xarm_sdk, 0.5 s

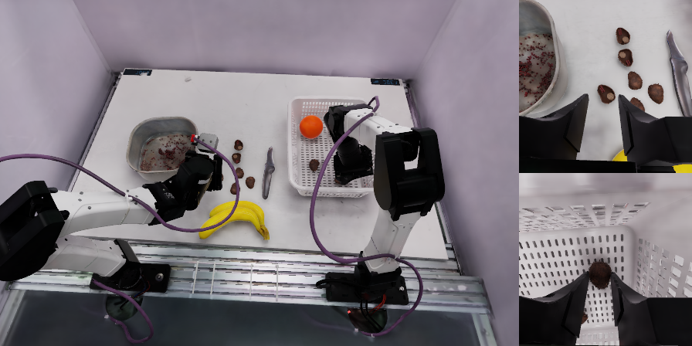R 309 -275 39, -5 -42 -91, -100 7 2, 30. L 288 117 93, 90 -12 -42, -14 -99 -1, 43. Camera -164 -49 821, 52 3 -85, 5 -100 -1
right.set_servo_cartesian([308.6, -275.2, 39.0, 178.5, -24.9, -93.5])
right.set_gripper_position(302)
left.set_servo_cartesian([288.4, 116.6, 93.0, -178.4, -65.0, -9.6])
left.set_gripper_position(431)

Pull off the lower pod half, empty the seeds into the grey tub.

right.set_servo_cartesian([309.9, -274.1, 45.6, 178.9, -24.8, -93.6])
right.set_gripper_position(254)
left.set_gripper_position(436)
